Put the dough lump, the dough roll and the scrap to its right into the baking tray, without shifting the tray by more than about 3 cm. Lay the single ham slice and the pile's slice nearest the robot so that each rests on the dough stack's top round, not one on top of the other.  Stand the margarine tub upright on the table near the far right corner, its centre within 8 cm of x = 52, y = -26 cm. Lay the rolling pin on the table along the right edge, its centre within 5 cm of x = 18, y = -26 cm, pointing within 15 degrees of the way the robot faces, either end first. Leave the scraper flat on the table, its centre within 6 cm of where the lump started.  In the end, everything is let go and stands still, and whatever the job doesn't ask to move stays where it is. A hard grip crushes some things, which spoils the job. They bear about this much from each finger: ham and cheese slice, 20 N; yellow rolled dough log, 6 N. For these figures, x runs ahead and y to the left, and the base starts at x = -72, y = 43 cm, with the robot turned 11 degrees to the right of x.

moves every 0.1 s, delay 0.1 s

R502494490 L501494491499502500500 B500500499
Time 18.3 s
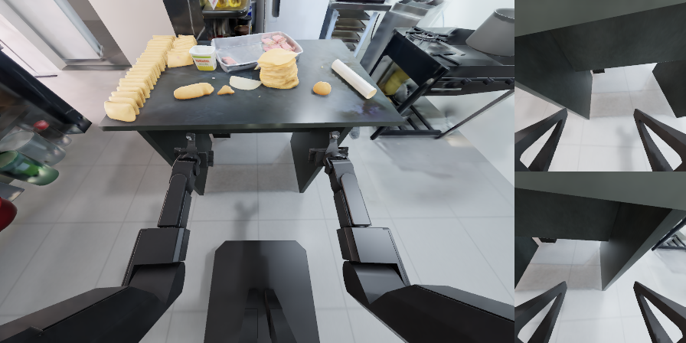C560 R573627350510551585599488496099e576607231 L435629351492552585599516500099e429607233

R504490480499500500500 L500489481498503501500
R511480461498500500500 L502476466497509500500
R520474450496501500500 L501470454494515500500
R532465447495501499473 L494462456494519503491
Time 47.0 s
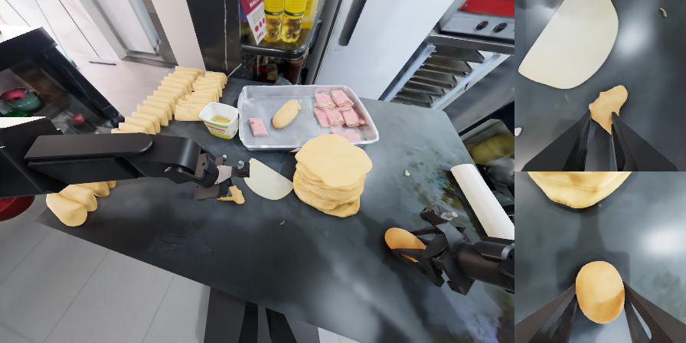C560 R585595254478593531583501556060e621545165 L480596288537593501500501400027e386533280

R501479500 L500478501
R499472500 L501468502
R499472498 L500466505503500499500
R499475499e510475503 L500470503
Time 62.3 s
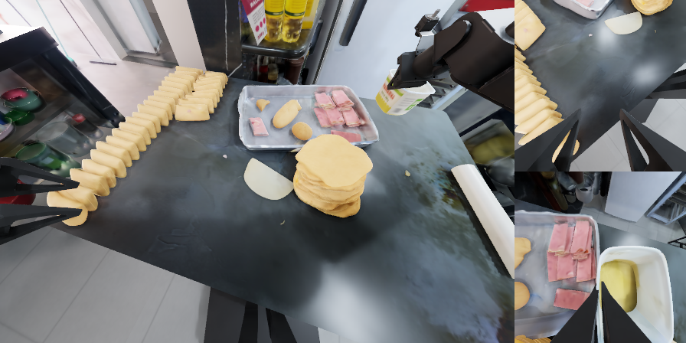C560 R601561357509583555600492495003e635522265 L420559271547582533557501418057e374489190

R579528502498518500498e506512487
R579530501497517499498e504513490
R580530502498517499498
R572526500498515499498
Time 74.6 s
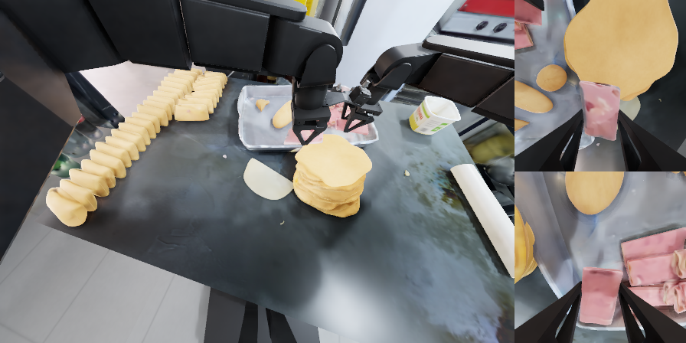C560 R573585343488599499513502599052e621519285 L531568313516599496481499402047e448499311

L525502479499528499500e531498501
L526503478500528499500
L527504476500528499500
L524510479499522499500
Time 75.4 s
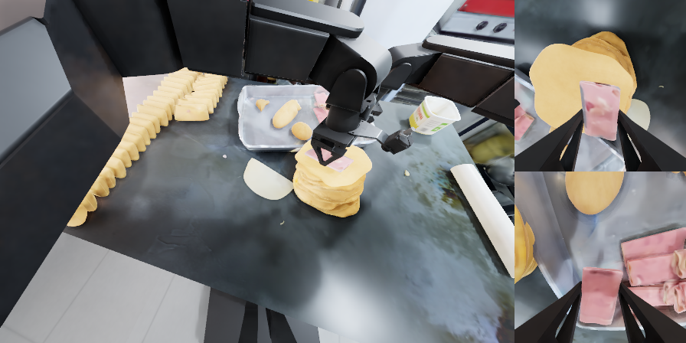C560 R573585343488599499513502599052e621519285 L543573300513598487430500428047e465503312

L506508495498500500513e505513501
L506506494499501500507e504510501
L506506493
L506504495
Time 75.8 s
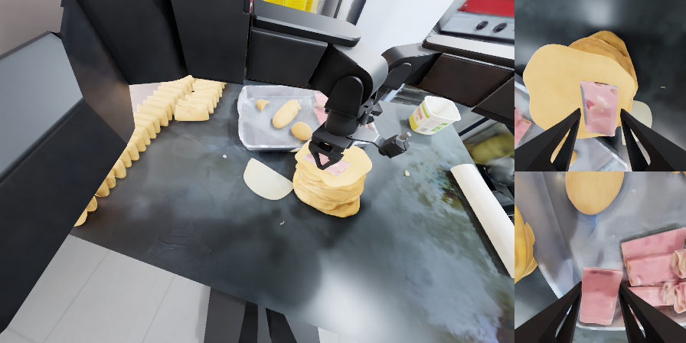C560 R573585343488599499513502599052e621519285 L543574300512598487430499428059e465505312

L506503494
L505503495
L503502497
hold
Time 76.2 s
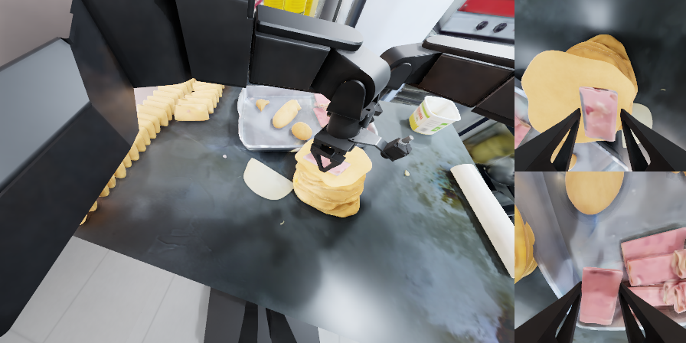C560 R573585343488599499513502599052e621519285 L544575298513598486430499429059e466506312

hold
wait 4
R500496499 L499490500
R499492499500501500500 L498481500
R499487498 L487474497499497499500
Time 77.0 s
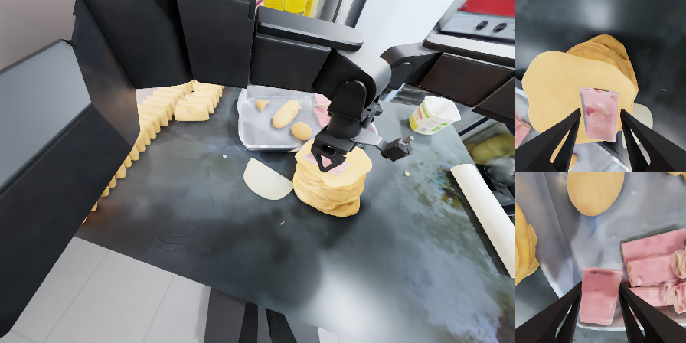C560 R572584342488599499513502599052e621518285 L544574298513598485430498429059e465505312

R497484496500501500500 L476469498501495498500
R494482491500503499500e503477496 L453474493500491498500
R492480488500505498500e503473495 L438481491498486497500
R490479481499506496500 L429485484497485496500
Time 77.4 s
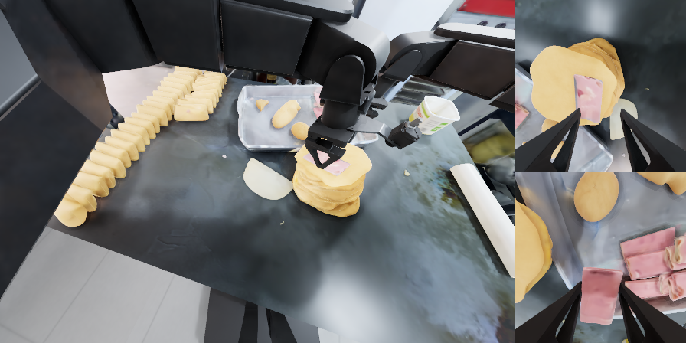C560 R571578341488599499520503598052e622513283 L535566296517597485439499421059e453500311

R485482477498508497500 L430485480497484496500
R482487472498508497500 L430485478498483495500
R480489472499509497500e501478495 L431486478499482494500
R480492471498509498500e498476497 L430488478499481494500
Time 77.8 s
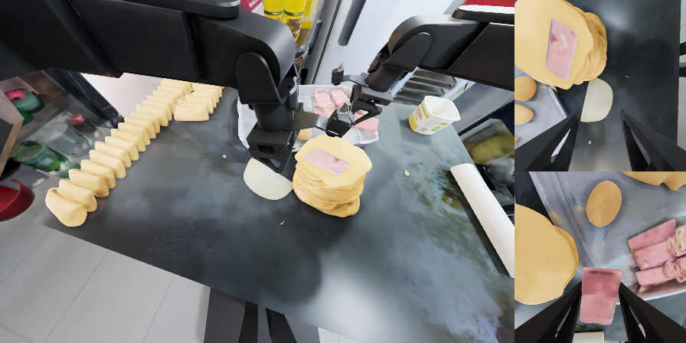C560 R565571333492600499536504593052e624507280 L509562291528595488463499407059e420499304

R483493472498509496500 L432489478499479494500e413509442
R483498473497508497500 L433490478500478493500e416513430
R484500474497507498500 L434494475499478492500
R486501480498505499500e492483504 L433498475499478493500
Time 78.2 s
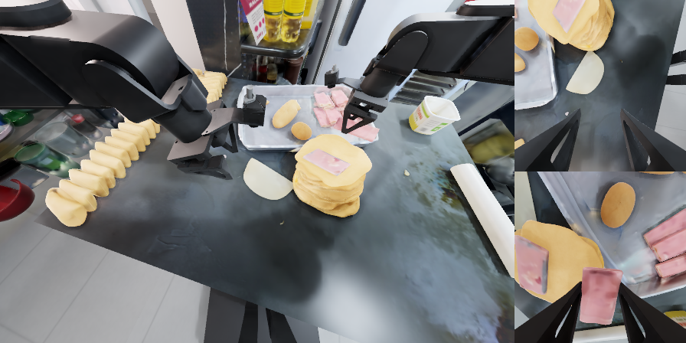C560 R559568323495600497552505585052e623501280 L483558286539592499494501400059e388503280

R486503482498503499500e490481506 L435497478500477493500
R492506489499502497500 L435499480501477493500
R489511490 L435500481502477494500
R493513493499499499500 L434501482501477495500
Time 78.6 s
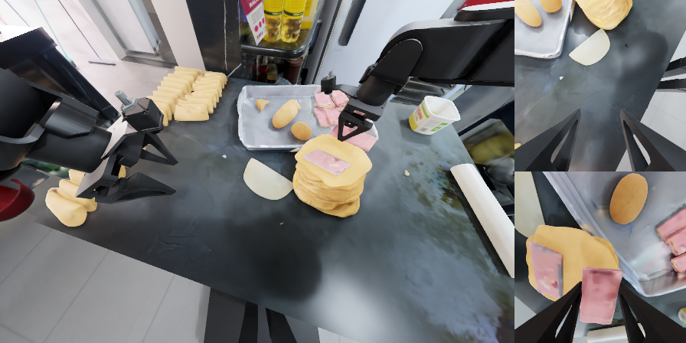C560 R556569318496600496558506581052e622497280 L457557279547587513525501403059e367506239

R495514494e491495509 L435502484501478495500
R495515495e490495509 L436503489502479495500
R498510497499499497500 L437504489501480496500e523487423
R495505501 L451504492500484498500e519485450
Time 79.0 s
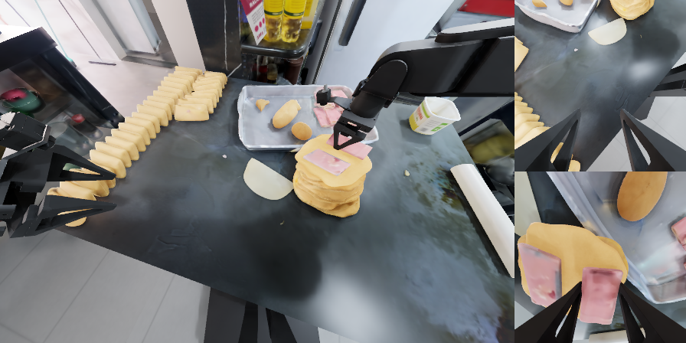C560 R556575315497600494559506580052e620496282 L434558273549582528547502412059e367507198

R495505500 L462504493499489500500
R496505499499498500514 L482499498501495499500
R497504499500498500511 L490499499501496500500
R498503500500499499506 L498499499
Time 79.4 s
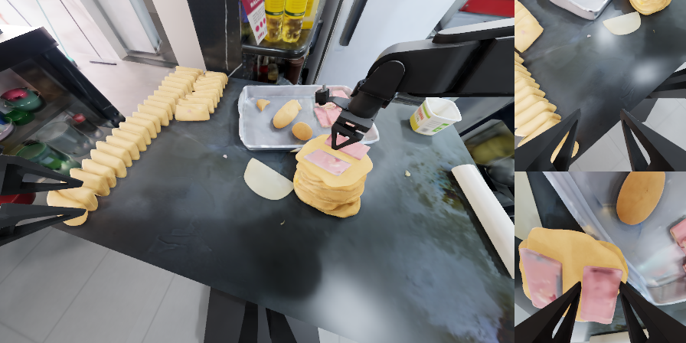C560 R555575316496600495559506580059e620496283 L422559271547582533556501417059e372503187

R498503500 L498499498
R498503500 L499499497
R498503500 L499499498
R499502500 L499498499
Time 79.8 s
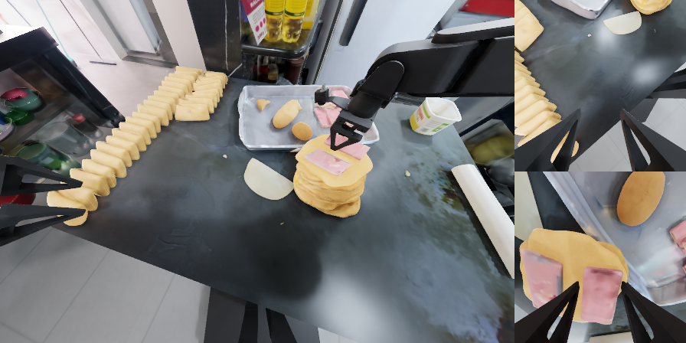C560 R554575316496600496559506581062e619496283 L422559271546582533557501418059e372503186

R499502499 L500498500
R500502500
hold
hold
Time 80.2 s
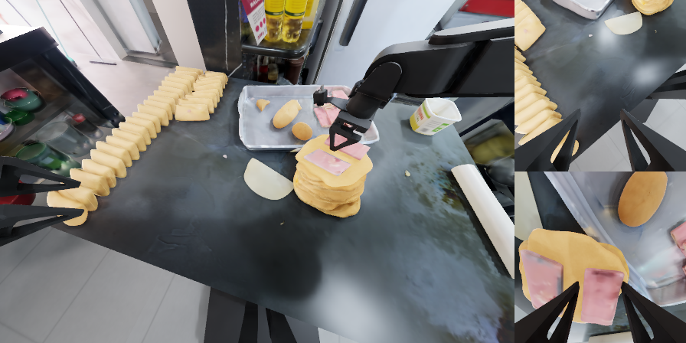C560 R554575316497600495558506581062e619496283 L421559271546582534558501418059e372503185

hold
R500494500
R500486502
R491476501501500501500
R480469499503501503500
R457470495506499504500
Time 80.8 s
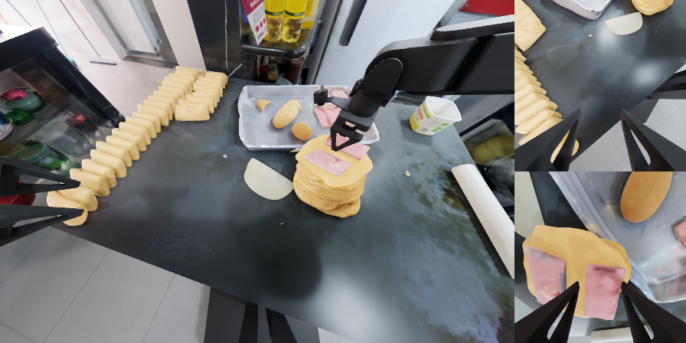C560 R553573315498600493560507580062e617495284 L421559271546582534558501418059e372503185

R440478486506498505500e468483523
R431493480506496506538e458492533
R434500481507496505538
R436511480505497505524
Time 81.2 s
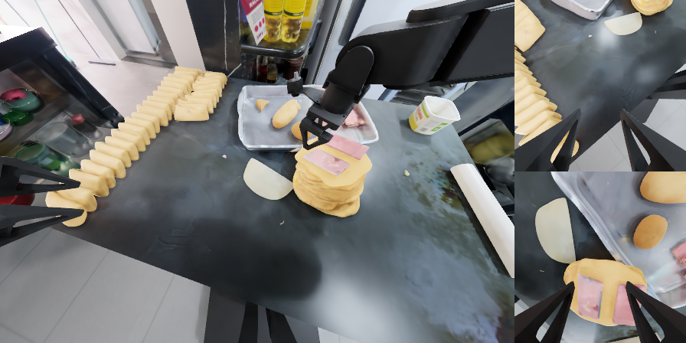C560 R532568312492600503562502578086e605492294 L421559271546582534558501418059e372503185

R437522477504497505505
R442526477503497505500e448535532
R447525480502497504500e450539526
R460520486501498504500
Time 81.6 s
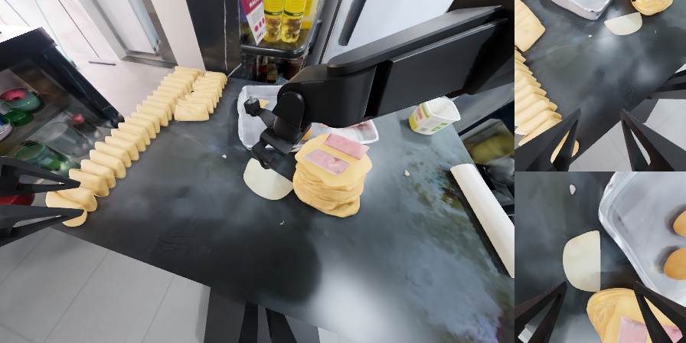C560 R508578305487599510561500579099e584500307 L421559271546582534558501418059e372503185

R471512493501499503500
R487502503
R495498505
R497496505
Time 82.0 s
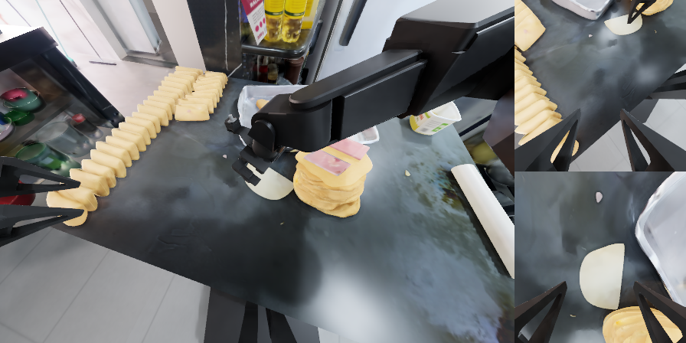C560 R499584301485598510559501581099e574509311 L421559271546582534558501418059e372503185

R497495505
R497495505
R497496505
R498497504
R499497502
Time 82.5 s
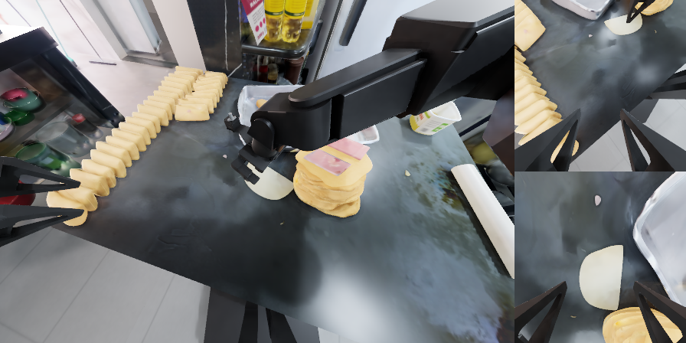C560 R499583302484598510560501580099e574509311 L421559271546582534557501418059e372503185

R500497501
R500498501
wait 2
R499510502499500497500
R499520503496501495500
R498527504496501494500
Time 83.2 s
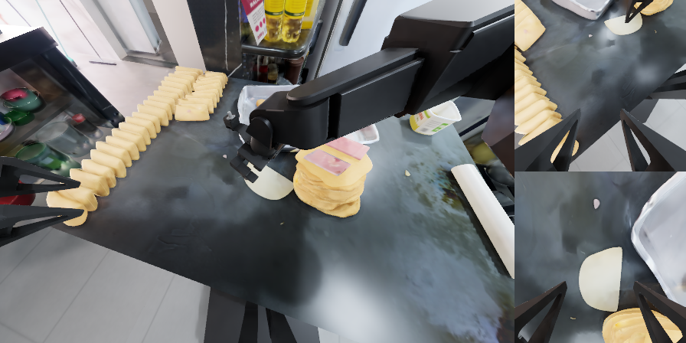C560 R497584303485598510560501580099e572510311 L421559271546582534557501418059e372503185

R501531501495502493500
R502526500496501495500
R501521500498501498500
R504516500
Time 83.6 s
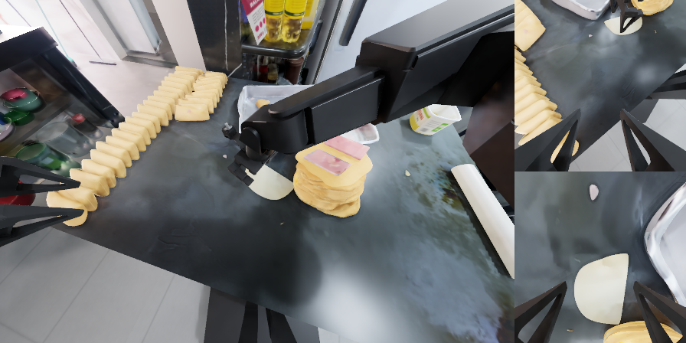C560 R497592304490599506561501579099e568513312 L421559271546582534557501418059e372503185

R504515497
R503511498
R503510498
R502508498
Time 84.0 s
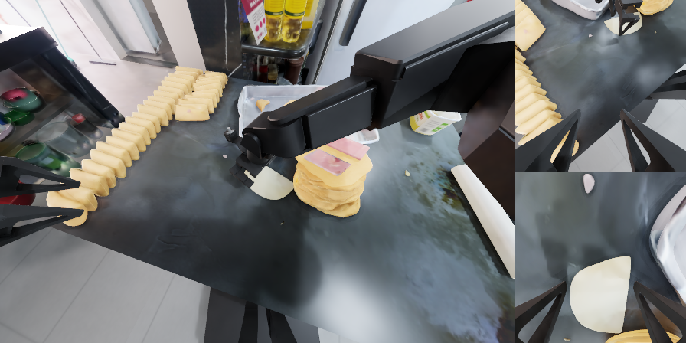C560 R497596304490599506562501579099e568516312 L421559271546582534557501418059e372503185

R502506498
R502505497
R502505498
R502505497
R502505497
R502504497
R502503497
R502503498
R502504497500499498500
R502504498500500498491
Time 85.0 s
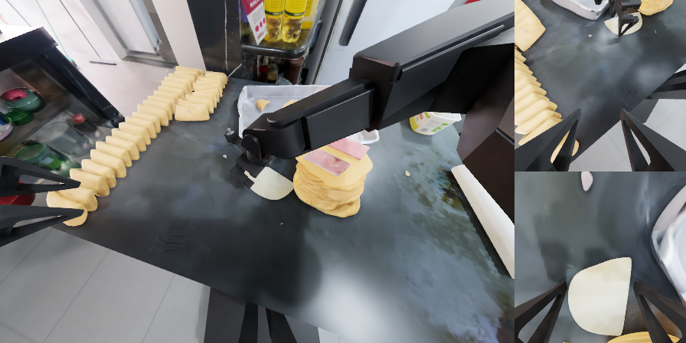C560 R497597304491599506562501579099e567516312 L421559271546582534557501418059e372503185

R501503497499499499491
R502503498499500499482
R503503498499500499482
R503503498499500499482
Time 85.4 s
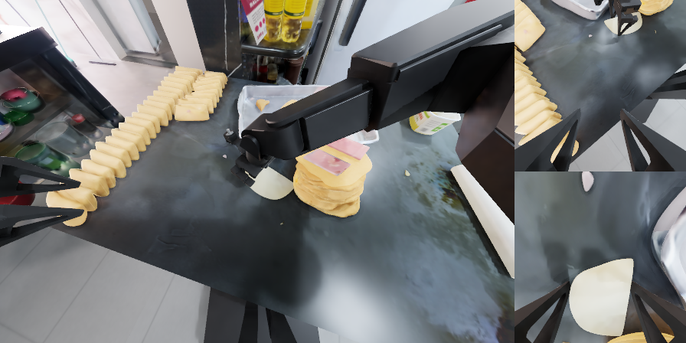C560 R497597304491599507562500579089e567516313 L421559271546582534557501418059e372503185

R503503498499500499491
R503503498499500499491
R503503498499500499491
R503503498
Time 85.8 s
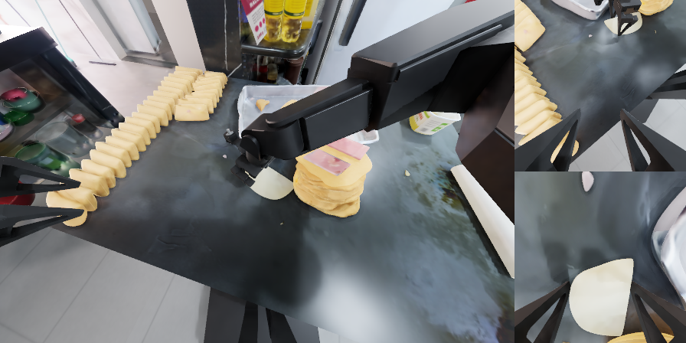C560 R497597304491599507562500579088e567516313 L421559271546582534557501418059e372503185

R502497498
R501491497
R498480497
R494470496
R490464497
R489465497502498502490
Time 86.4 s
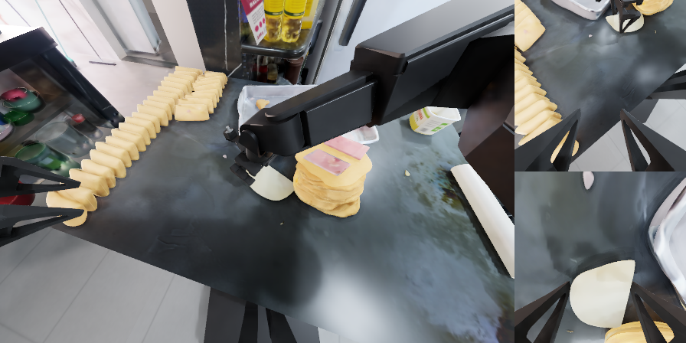C560 R497591303494600505562500578088e566513312 L421559271546582534557501418059e372503185

R493478498
R495486498
R497491498
R497492498
